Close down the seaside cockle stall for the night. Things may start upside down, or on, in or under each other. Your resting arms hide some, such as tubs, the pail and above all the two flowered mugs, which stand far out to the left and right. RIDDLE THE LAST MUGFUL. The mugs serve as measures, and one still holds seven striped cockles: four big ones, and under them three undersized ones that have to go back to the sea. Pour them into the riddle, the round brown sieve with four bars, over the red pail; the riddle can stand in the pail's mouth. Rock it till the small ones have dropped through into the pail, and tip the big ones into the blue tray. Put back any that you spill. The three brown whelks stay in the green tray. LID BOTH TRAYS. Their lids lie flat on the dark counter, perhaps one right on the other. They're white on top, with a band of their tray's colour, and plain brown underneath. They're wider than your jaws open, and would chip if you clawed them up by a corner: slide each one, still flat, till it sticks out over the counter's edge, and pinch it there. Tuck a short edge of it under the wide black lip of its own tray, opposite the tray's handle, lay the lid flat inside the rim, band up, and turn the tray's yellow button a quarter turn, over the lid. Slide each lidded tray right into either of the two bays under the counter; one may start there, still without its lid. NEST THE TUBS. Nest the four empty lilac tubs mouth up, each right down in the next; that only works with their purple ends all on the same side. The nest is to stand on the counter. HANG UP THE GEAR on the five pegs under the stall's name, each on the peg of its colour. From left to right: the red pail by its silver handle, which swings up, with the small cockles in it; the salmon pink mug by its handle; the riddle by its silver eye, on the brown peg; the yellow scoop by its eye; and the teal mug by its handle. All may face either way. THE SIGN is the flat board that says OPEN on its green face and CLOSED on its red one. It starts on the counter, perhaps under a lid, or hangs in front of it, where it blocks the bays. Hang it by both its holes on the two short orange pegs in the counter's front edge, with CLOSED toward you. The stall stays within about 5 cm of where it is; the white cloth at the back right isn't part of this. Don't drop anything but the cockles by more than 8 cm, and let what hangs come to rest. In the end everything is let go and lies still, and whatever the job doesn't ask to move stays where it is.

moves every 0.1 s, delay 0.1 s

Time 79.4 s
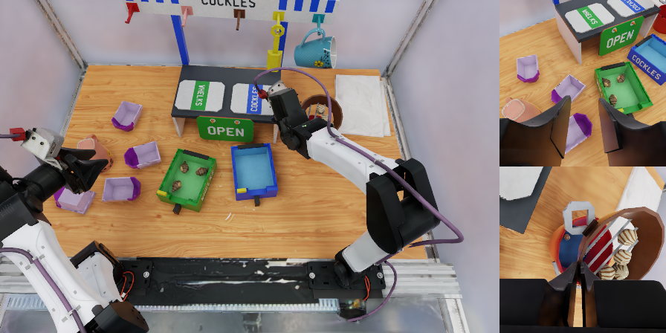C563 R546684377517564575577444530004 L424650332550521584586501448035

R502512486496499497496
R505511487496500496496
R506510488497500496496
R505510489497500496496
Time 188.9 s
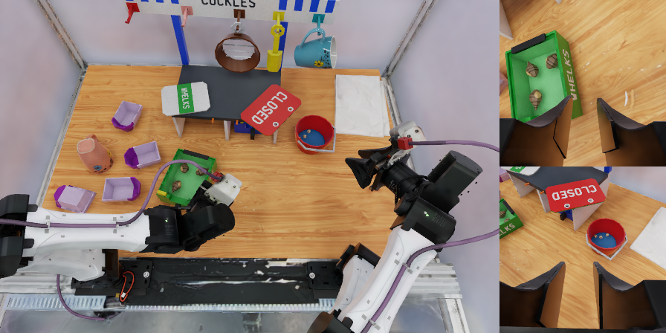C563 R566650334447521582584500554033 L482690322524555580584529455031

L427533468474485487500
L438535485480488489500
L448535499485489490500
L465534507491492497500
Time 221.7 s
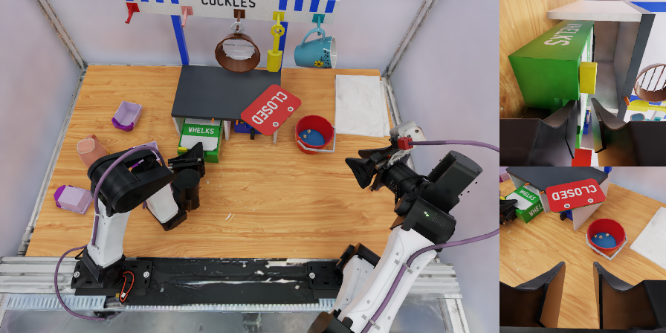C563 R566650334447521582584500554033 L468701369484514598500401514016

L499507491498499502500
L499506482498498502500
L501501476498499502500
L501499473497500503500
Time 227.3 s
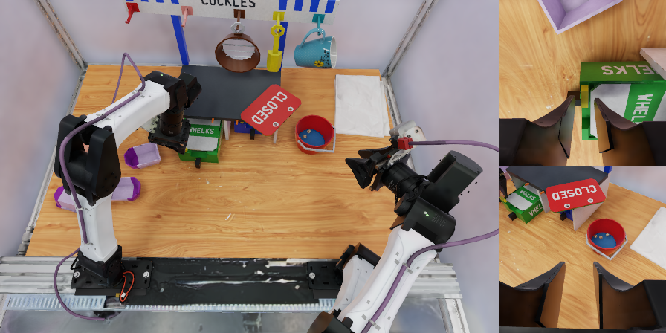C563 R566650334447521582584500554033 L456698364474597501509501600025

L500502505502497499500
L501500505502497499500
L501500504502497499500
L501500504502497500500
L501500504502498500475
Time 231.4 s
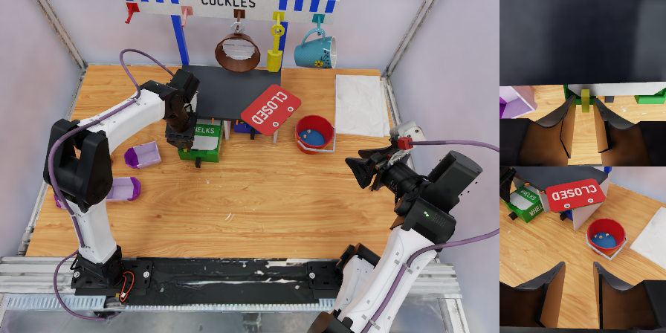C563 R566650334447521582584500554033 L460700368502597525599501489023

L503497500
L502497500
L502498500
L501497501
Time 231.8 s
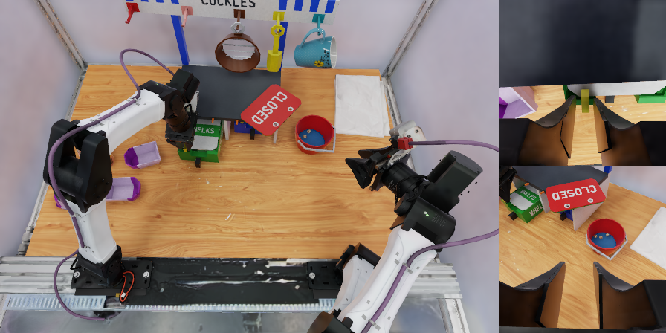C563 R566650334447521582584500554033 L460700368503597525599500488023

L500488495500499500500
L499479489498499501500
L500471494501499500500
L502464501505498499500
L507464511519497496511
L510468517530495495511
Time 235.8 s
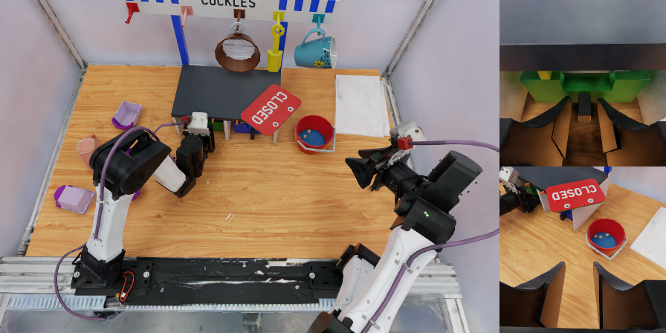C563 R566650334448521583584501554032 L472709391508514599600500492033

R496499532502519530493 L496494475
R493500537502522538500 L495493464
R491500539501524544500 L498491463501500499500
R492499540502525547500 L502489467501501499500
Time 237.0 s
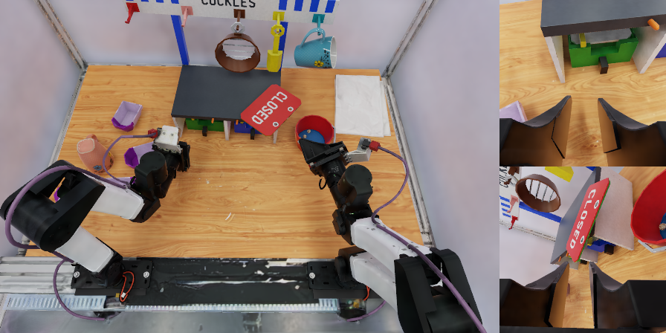C563 R544676359476505597542590506024 L457692366520519596598501479033

R491498532502520543500 L473489440484521504500
R488498536502517537500 L475491439483522503500
R493485539506513525500 L480489438484524501500
R499481538507509515500 L485486440485526500500
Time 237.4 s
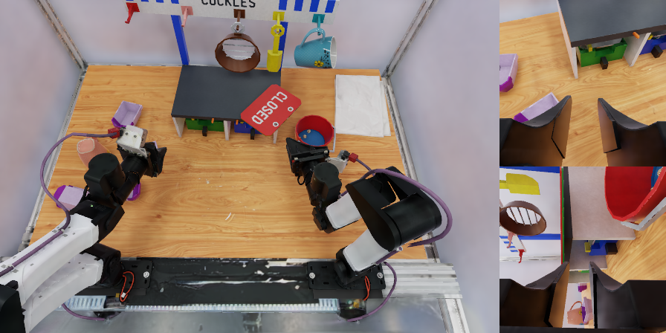C563 R537688367487513598511599489024 L445676354533519593594500467033

R505479525507506508500 L488476442489527498500
R505481515507504505500 L490468442492528496500
R506487507505504503500 L486466449495523497500
R505490505504503503500 L483463457498518497500
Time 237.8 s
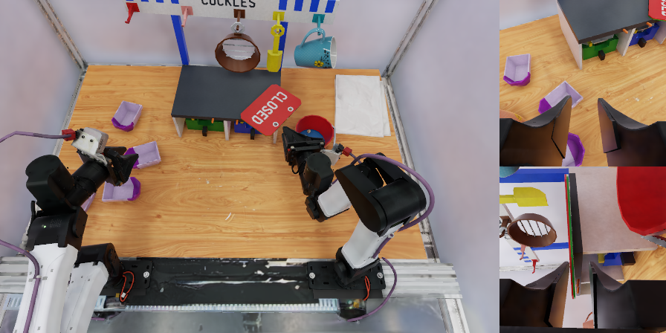C563 R535685373489509599503600491024 L433662342542520588590500457033

R505488505505503502500 L485468468499513498500
R505488505505503502500 L486475478499510499500
R505489505504503502500 L500491484498511497500
R504491504503503501500 L510500488498510496500
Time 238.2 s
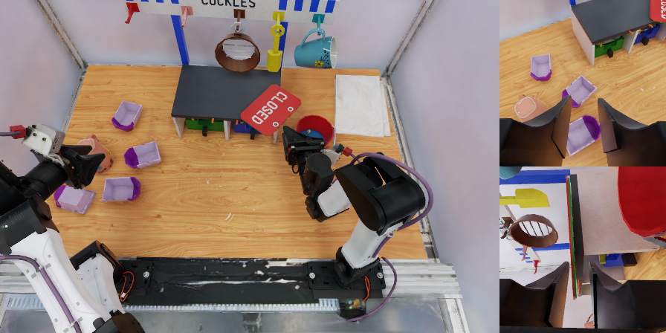C563 R536684374490508599501600492024 L421649335542521588590504456033

R503494503502502501500 L516505489499509496500
R502497501 L515503492499507496500
L512502494500506497500
L511501495500505497500
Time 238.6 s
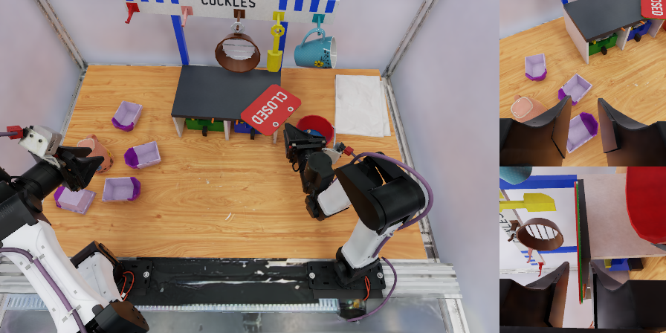C563 R537683375492505600500600495024 L422650333547522586587503451033

L509501496500504497500
L506501497499502498500
L503501498
L501502499
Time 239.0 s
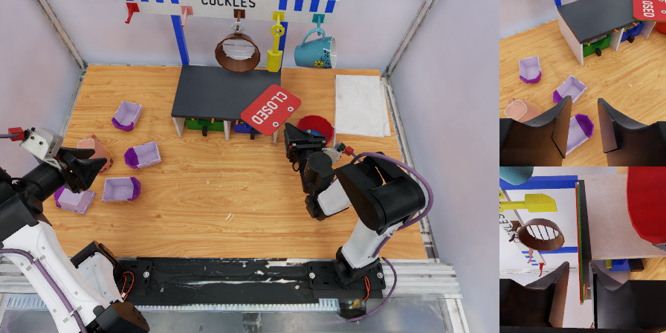C563 R537682375492505600500600495024 L424649332550520584586501449033

hold
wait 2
R499502507
R498503514499499499500
R497504520
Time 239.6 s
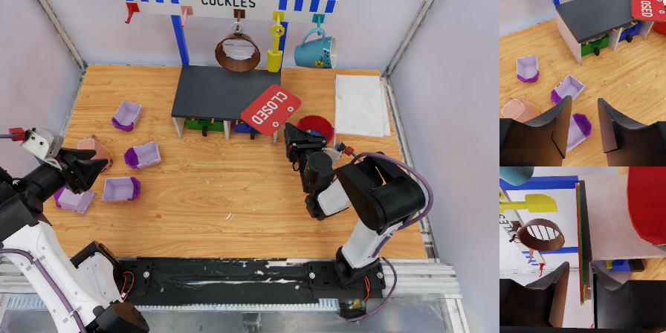C563 R537682375493505600500600495024 L424650332550521584586500449033

R496506522
R496509517497498499500
R496510513497498498500
R496510507496498498500
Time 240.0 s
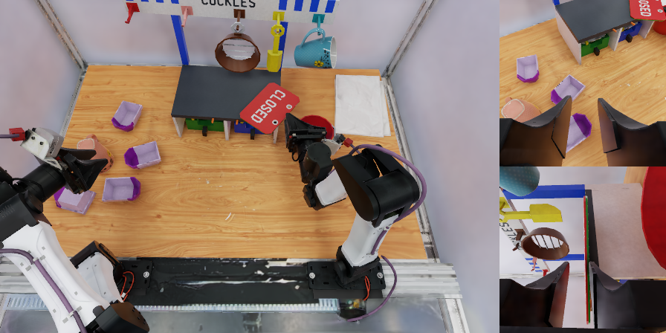C563 R537680382494502600498600498024 L424650332550521584586500449033

R496510503496498498500
R496510501496498498500
R496510500496498498500
R496509500497498498500
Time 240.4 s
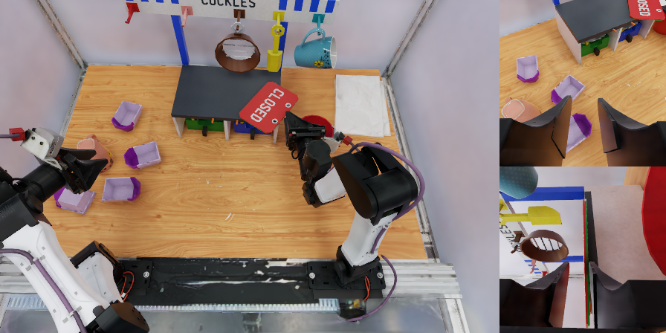C563 R537681383495503600499600497024 L424650332550521584586500449033

R496509500497498499500
R496508500497498499476
R497507500498498499476
R498504500499499499485
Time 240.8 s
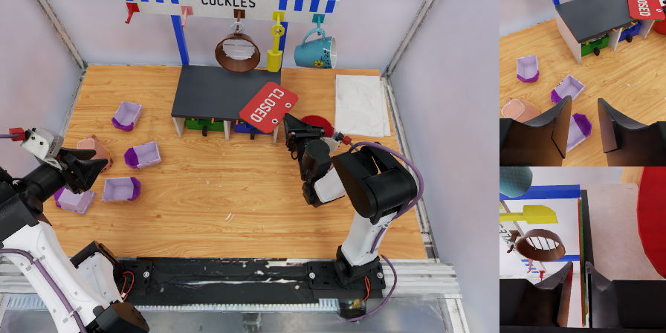C563 R537682384493504600499600496010 L424650332550521584586500449033

R498503500
R499503499
R499503499
R498499491497499498496
R497496483494498496496
R487483475497491490496
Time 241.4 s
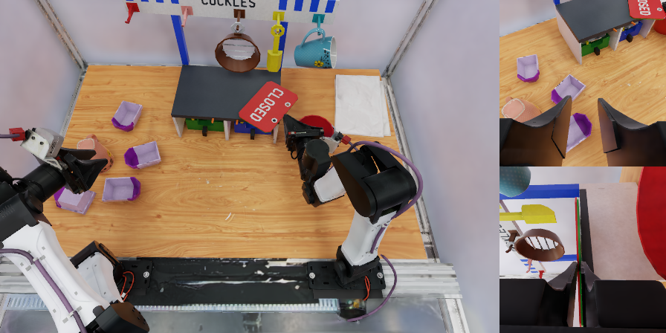C563 R536682384493505600500600495005 L424650332550521584586500449033

R480473469502486485496
R463471471508476478496
R452474475513470473496
R448483478513467469496
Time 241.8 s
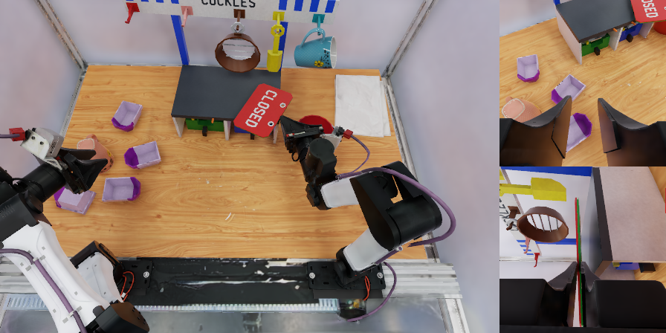C563 R531675377480505598513599497005 L424650332550521584586500449033

R447484480514465468496
R447477482516464469496
R448479480516463468496
R451482479516463469496
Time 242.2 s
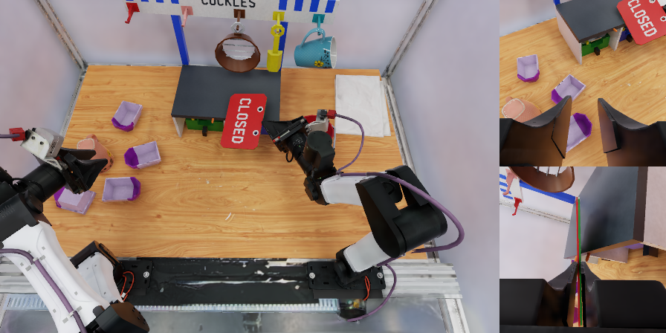C563 R518674373452506587539591515005 L424650332550521584586500449033

R455485478516463469496
R460489477516464470496
R464492477516464470496
R461502471513460469496
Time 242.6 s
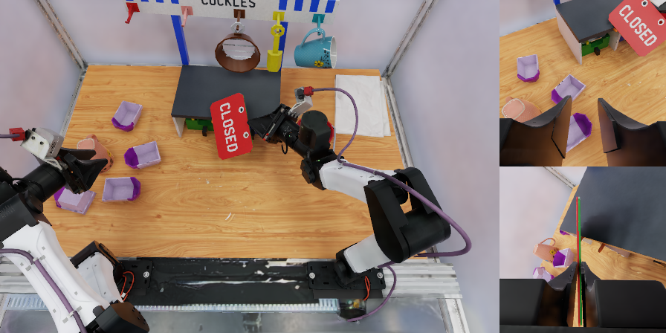C563 R508669372432512572556572541005 L424650332550521584586500449033

R458512466510456468496
R460526461506455467495
R462538456503454466495
R466551452500455464495
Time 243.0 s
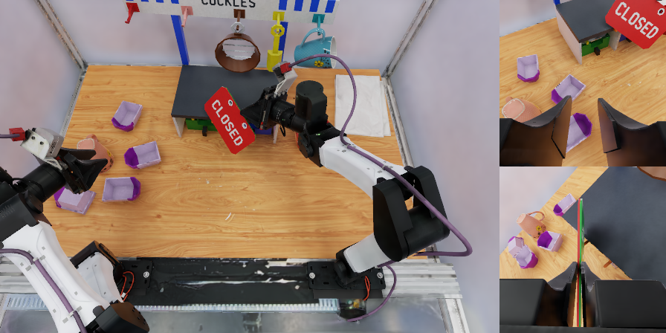C563 R502661374419519556558543569005 L424650332550521584586500449033

R471563449496456462495
R477574448493458459495
R483584447491461456495
R487591450490464455495
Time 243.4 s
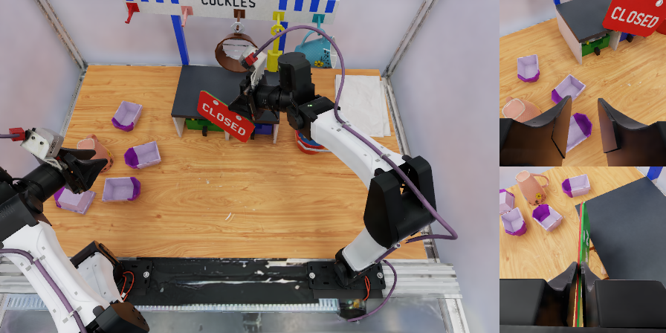C563 R493655372412533535540510591005 L424650332550521584586500449033

R492595453490466454495
R498597469487475460495
R506600485485483465495
R518601500482493470495
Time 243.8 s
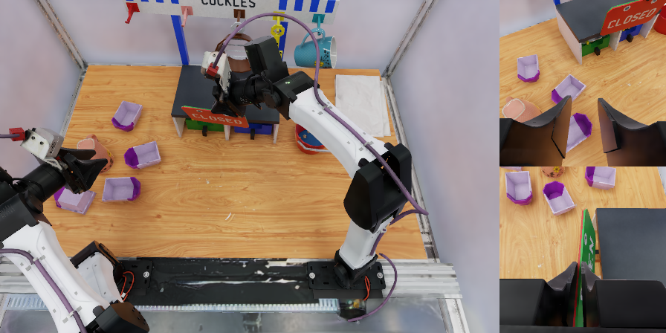C563 R482654367413547515510487599005 L424650332550521584586500449033

R526602510480500472495
R533601518481506473495
R539600524482510472495
R544600520483512471495
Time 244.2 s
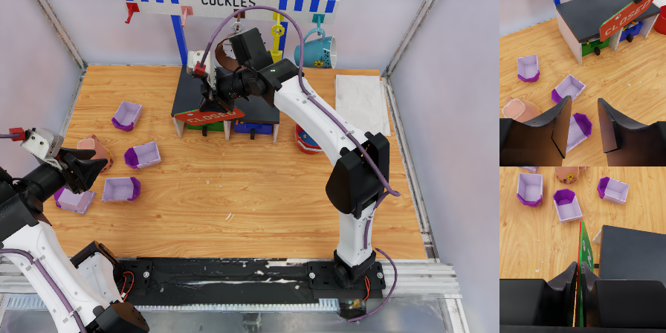C563 R475654369411546503497486599005 L424650332550521584586500449033

R546601516482513470495
R548603511482513469495
R549607509481514468495
R550605508480515468495
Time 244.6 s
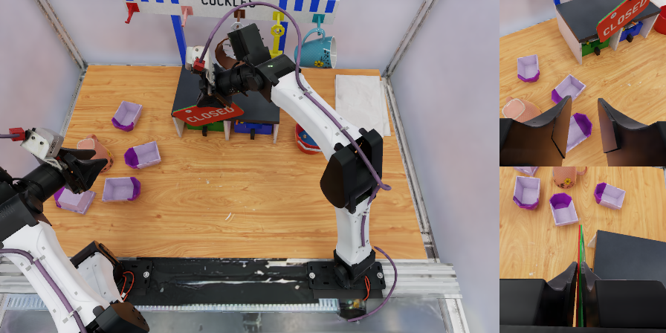C563 R474653371410544502495484599005 L424650332550521584586500449033

R550606508480515468495
R550607508479515468495
R550607508479515468495
R550607508479515468495
R550606508479515468495
R550606508479516468495
R550606508479516468495
R550606508479516468495
R550607508479516468495
R550607508479516468495
R550607508479516468495
R550607508479516468495
R550607508479516468495
R550607508479516468495
R550607508479516468495
R550607508479516468495
R500500500500500500495
hold
R502505500
R503507501498501498495
R503507501498501498495 L506500513502508506500
R503507501498501498495 L511501526504515512500
R503507501498502498495 L523506540502527515500
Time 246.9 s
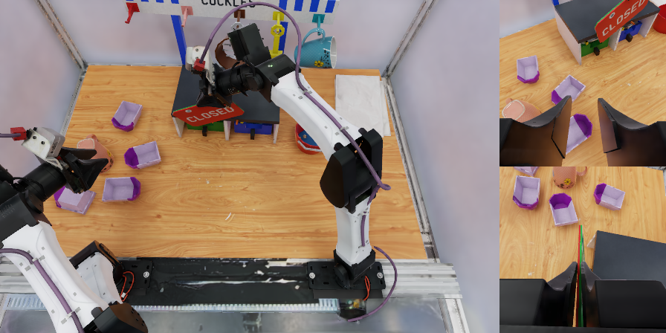C563 R474653371410544502494483598005 L426650333553521582583502445033

R503507501498501498495 L527509548501533517500
R503507501498501498495 L530508550501537518500
R503507501498501498495 L532509547501539518500
R503507501 L532506544501540518500
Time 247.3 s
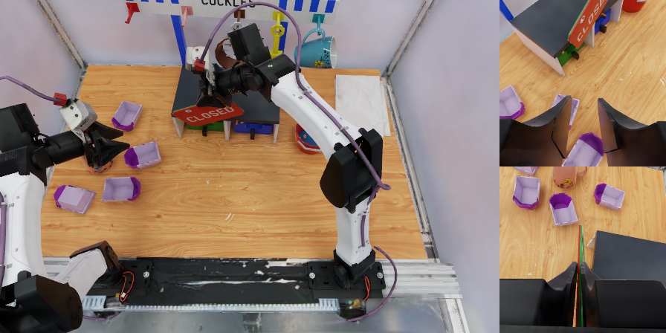C563 R474653371410544502494483598005 L436653348577532555556507418033

R503506501 L532504541500541517500
R503506501 L533503542503535515500
R503506501 L534507540503530513500
R503506500 L531511520501519508500
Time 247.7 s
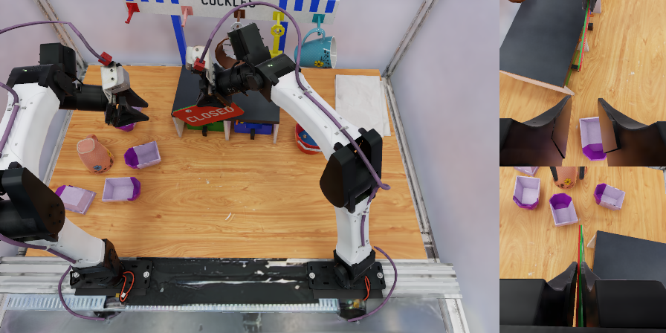C563 R474653371410544502494484598005 L446655368586544524519516403033

R502506500 L527509508500510504500
R502506500 L515507495498503501500
R502506500 L506503494
R502506500 L500500496
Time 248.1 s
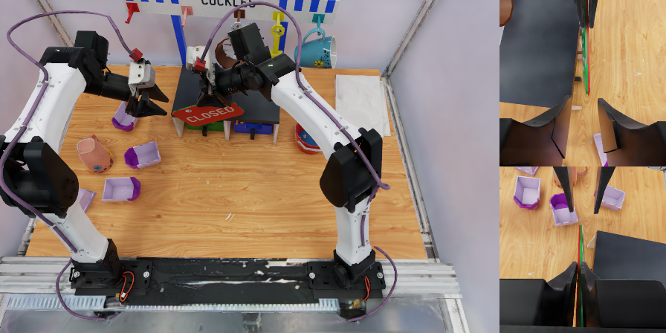C563 R474653371410544501494484598005 L455658372587548512504518402033

R502506500 L499498496
R502506500 L498497495
R502505500 L499498494
R502506500 L499497494
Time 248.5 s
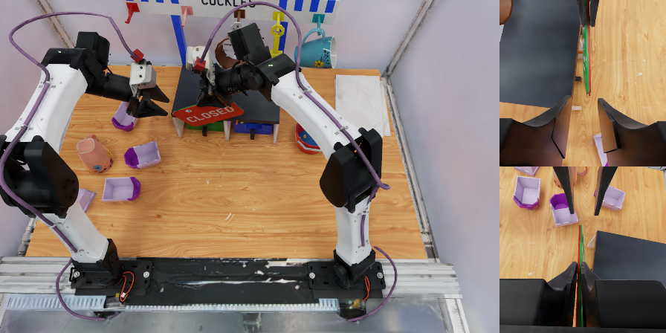C563 R474653371410544501494484598005 L456659373587548513504518402033

R502506500 L499497495
R502506500 L499497497
R502506500 L499498498
R502505500
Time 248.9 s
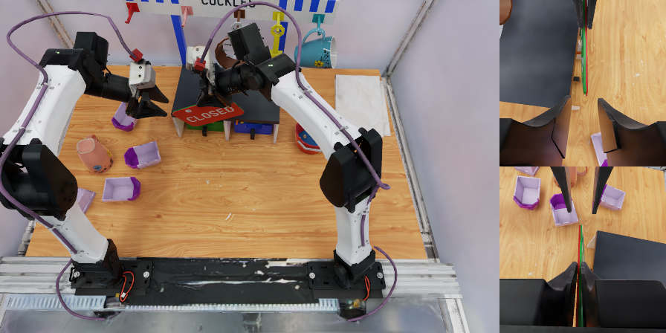C563 R474653371410544501494484598005 L456658372587548513505518402033

R502506500
R502505500
R502506500
R502506500
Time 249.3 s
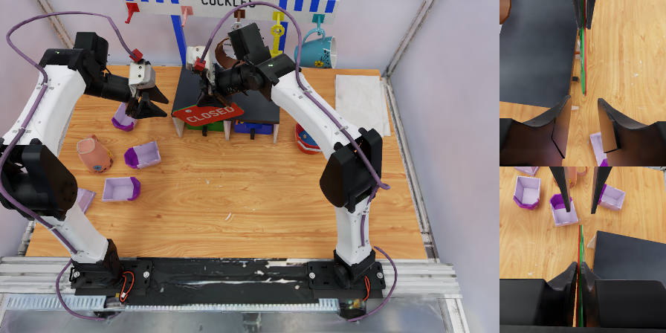C563 R474653371410544501494484598005 L456658371587548513505517402033

R502505500
R502506500
R502506500
R502506500
R502506500 L507504504501500501494
R502506500 L512507507502499501494
R502506500 L513508507502499501495
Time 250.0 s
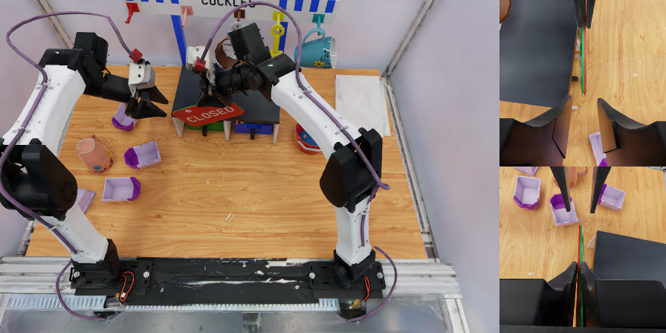C563 R474653371410544501494484598005 L455658371586548513506516401030

R502505500 L515508506
R502506500 L516505505
R502505500 L515504504
R502505500 L514503503502501500500
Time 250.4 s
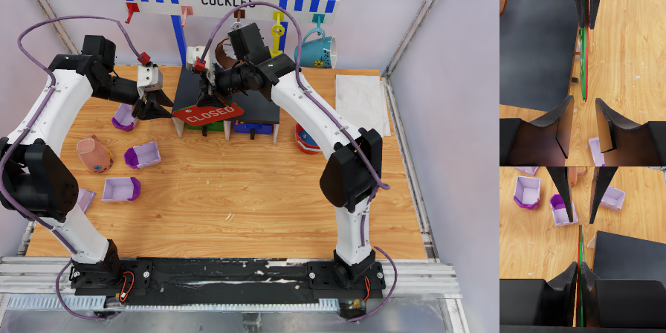C563 R474653371410544501494484598005 L458661372586549514507515401028

R502506500 L510501503
R502506500 L510501503502501500492
R502506500 L510503502502501500492
R502505500 L512505501501501500494
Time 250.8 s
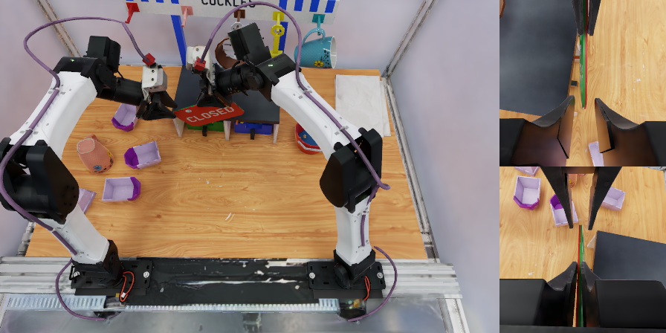C563 R474653371410544501494484598005 L460662372586549513507516401023

R502505500 L511505501
R502506500 L509502502
R502506500 L506500502
R502506500 L505500502
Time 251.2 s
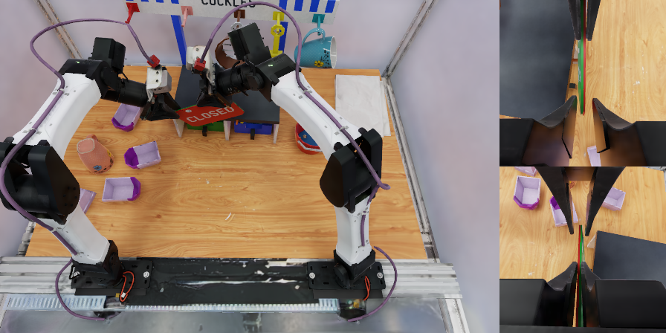C563 R474653371410544501494484598005 L462663372586549513506515401021

R502506500 L505501501
R502506500 L505500501
R502505500 L504500501
R502505500 L503499501
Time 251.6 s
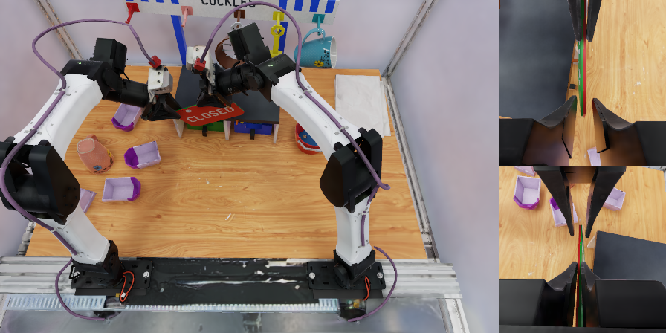C563 R474653371410544501494484598005 L463664372586549513506515401021

R502506500
R502506500
R502506500
R502506500
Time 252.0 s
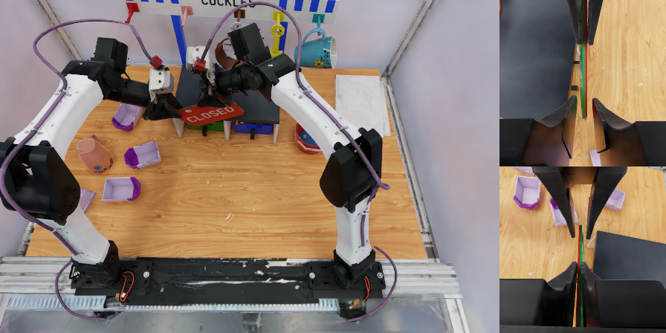C563 R474653371410544501494484598005 L464663373586549513506517402021

R502506500
R502506500
R502506500 L500500499500500500479
R502506500 L500500499500500500479
R502505500 L500500500500500500488
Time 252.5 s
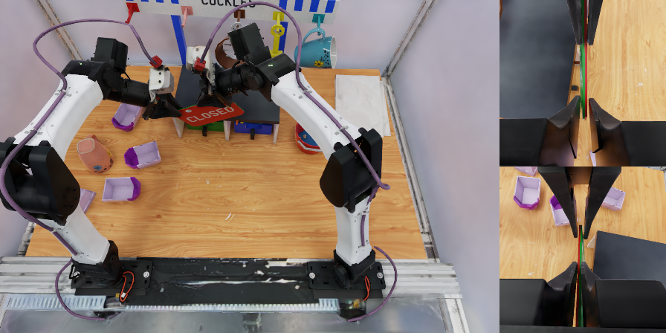C563 R474653371410544501494484598005 L464663373586549513506517402009

R502506499 L500500500500500500495
R502506499 L500500500500500500495
R502506499 L500500500500500500495
R502506499
R502505499
R502506499
R502506499
R502506499
R502506499
R502506499
R502506499
R503504498498501498526
R504503497497501497526
R505499494496501497522
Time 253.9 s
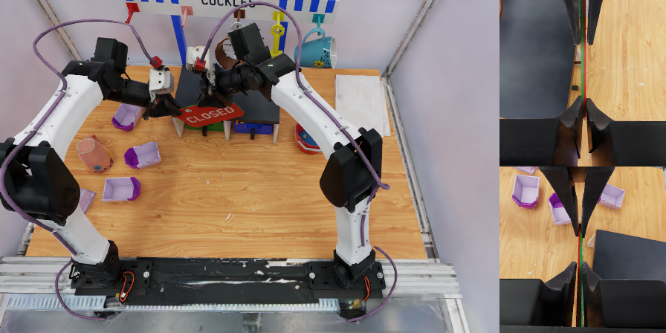C563 R475655372411546502495486599017 L464663373586549514506517402005

R500483491
R497459488502498503500 L501498499
R496441486504497505500 L501498499
R495421483507497508500 L501498499
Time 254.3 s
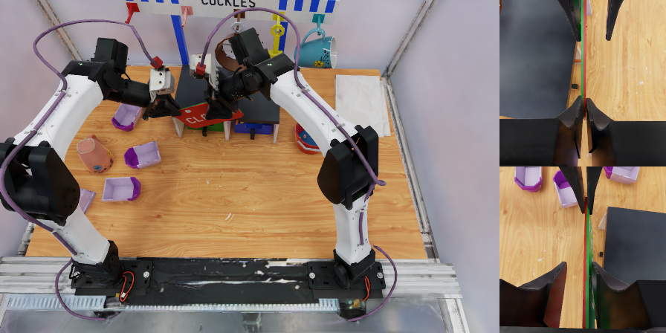C563 R478660371416554500497495600029 L463664373585550514506517402005

R497415477508497509500 L501498499
R507421467509499510500 L501498499
R517425459510502511500
R536441454508509513500
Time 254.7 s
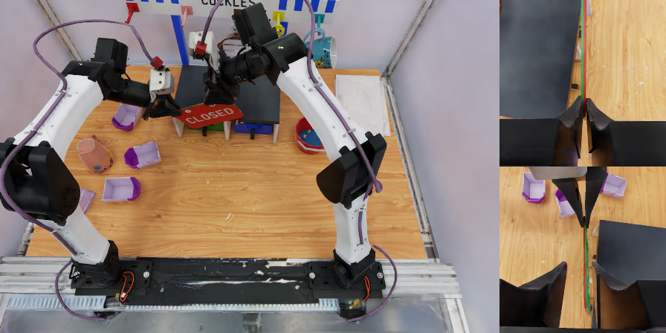C563 R480645368415552503498491600029 L463664373585550514506517402005

R549442454510515516500
R558449462512521518500
R560456474513524519500
R558468480512524518500 L499499490
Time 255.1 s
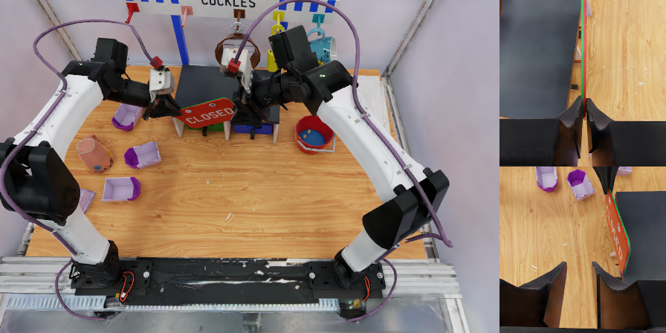C563 R499642353416551515515495599029 L463664373586550514506517402005

R556480481510524517500 L497498479499500501496
R556484481510523516500 L497502469498499504496
R556484479511522516500 L498503466498499507496
R555482478513520515500 L503513476496500513496
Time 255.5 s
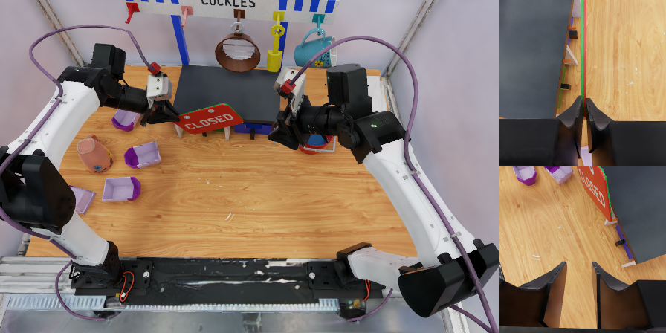C563 R522646346420546538543499590029 L463663366586550513505516401005

R553484476513519515500 L507524488493500519496
R550487474513516514500 L509532500491500522496
R548490473513514513500 L509534508491500524496
R547492476514514511500 L508534513492500524496
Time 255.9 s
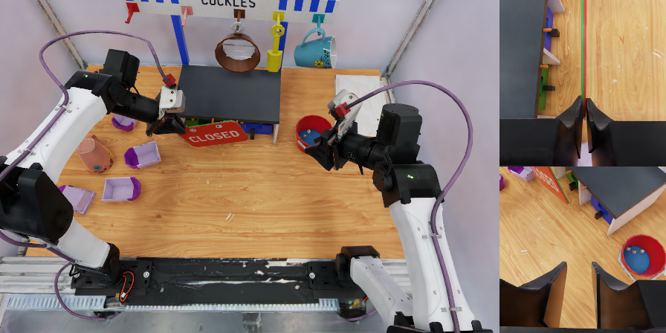C563 R545650340432539563568501573029 L468666359580560506499511401005

R546495477513513509500 L507534512492500524496
R538496482512510505500 L509533513492500523496
R530494487512507502500 L510532516493500522496
R508491491511499500500 L508529525495500518496
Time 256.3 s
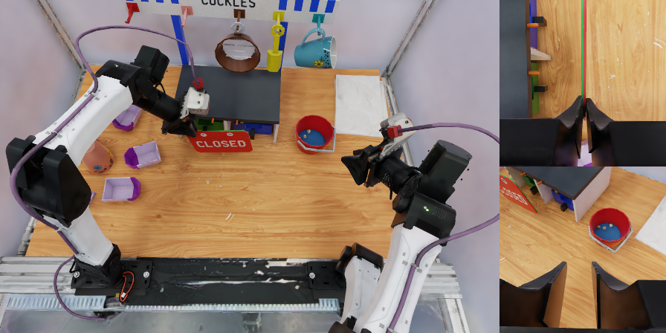C563 R567652335452531582587505549029 L474673361569572498493503400005

R493488494511493498500 L505527532497500513496
R485486497511490497500 L499522534499498509496
R485485498511490497500 L494518534500497507496
R487485498510491497500 L491514524500497506496
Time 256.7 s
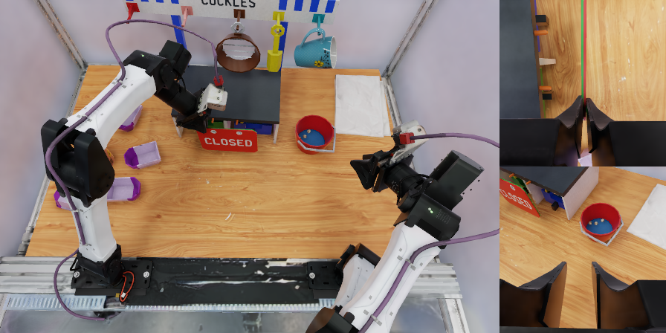C563 R570653334455530584589506546029 L480678368563577493491499400005

R487485499510492497500 L490511518501498506496
R489487499509493497500 L489511511501498506496
R492490500507495498500 L491511509501499506496
R497493502505497498500 L491511510501499505496
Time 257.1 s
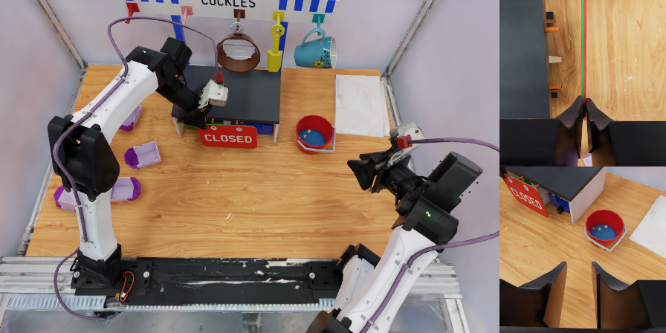C563 R567651333450525583586502551029 L479678371563578494492499400005

R500497502 L491510510501499505496
R501498502 L492510509501499505496
L494507507501499504496
L497503503
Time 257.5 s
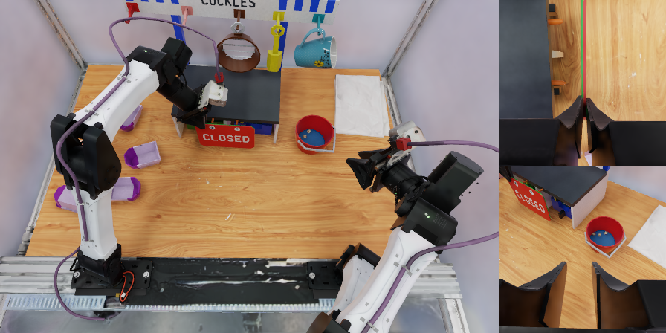C563 R566650333449523583585498553029 L477681373560580495493499400005

hold
R502502500
R501502500 L501498500
R501502500 L501498500
